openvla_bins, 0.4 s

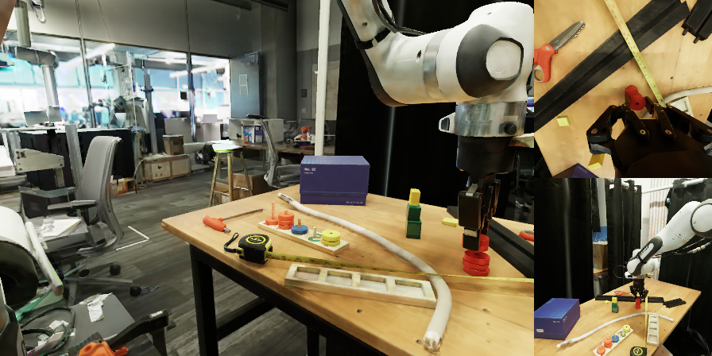R 341 100 513, 4 98 20, -72 16 -67, 37. Camera 271, -2 -98 -21

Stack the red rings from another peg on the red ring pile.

128 134 129 127 128 128 0
